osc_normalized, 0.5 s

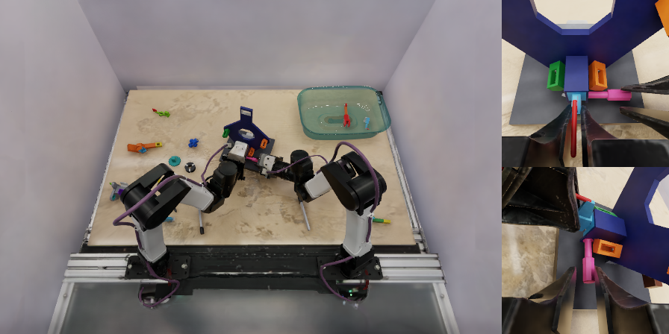R 364 -15 53, 44 87 -21, 82 -30 49, 23. L 368 47 62, 91 -30 -28, -31 -95 -1, 9. Camera -155 12 954, 48 0 -87, 0 -100 0

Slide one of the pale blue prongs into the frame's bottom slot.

[-0.006, 0.003, 0.006, 0.000, 0.000, 0.000, 0.48, 0.005, -0.004, 0.011, -0.007, -0.009, -0.002, 0.44]
